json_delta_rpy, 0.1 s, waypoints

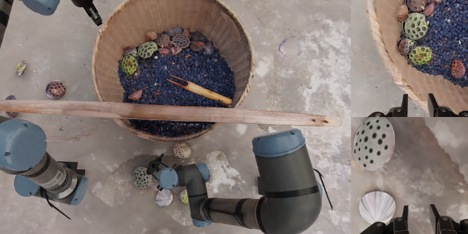R 27 2 145, -1 5 -100, 81 -59 -4, 32. L 601 273 561, 3 -1 -100, -81 -58 -2, 29. Camera 61 -68 1307, 23 4 -97, 4 -100 -3

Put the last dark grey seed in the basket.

{"right": {"position": {"x": -2.0, "y": -52.9, "z": -76.8}, "rotation": {"roll": -2.3, "pitch": -0.5, "yaw": 0.8}, "grip": 0.37}, "left": {"position": {"x": 0.3, "y": -0.2, "z": 0.6}, "rotation": {"roll": 0.3, "pitch": 0.0, "yaw": 0.0}, "grip": 0.35}}
